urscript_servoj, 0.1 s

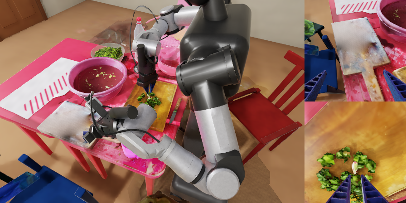R joints -72 -35 71 -110 -70 86 31, 262 -29 76, 1 0 -100, -52 -86 0, 20. L joints 24 37 28 -142 55 58 95, 349 332 204, 80 -18 -57, -24 -97 -3, 103. Camera -8 623 793, 24 -62 -75, -93 -37 1
servoj([-1.2567, -0.6127, 1.2473, -1.9155, -1.2161, 1.5092, 0.5387]) # right
rq_move(206) # right
servoj([0.4232, 0.6492, 0.4821, -2.4783, 0.9590, 1.0167, 1.6647]) # left
rq_move(0) # left

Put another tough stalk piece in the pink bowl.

servoj([-1.2514, -0.6040, 1.2549, -1.9096, -1.2070, 1.5033, 0.5410]) # right
rq_move(207) # right
